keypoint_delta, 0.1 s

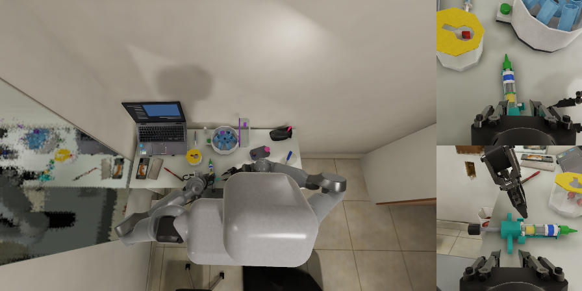R 9 1254 249, -75 65 -9, -12 0 99, 32. L -67 1217 266, 23 86 45, 97 -26 1, 38. Camera 1296, -2 93 36, 100 2 0

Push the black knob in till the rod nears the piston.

R500500500499500505501500496 L488488490526496476521507483
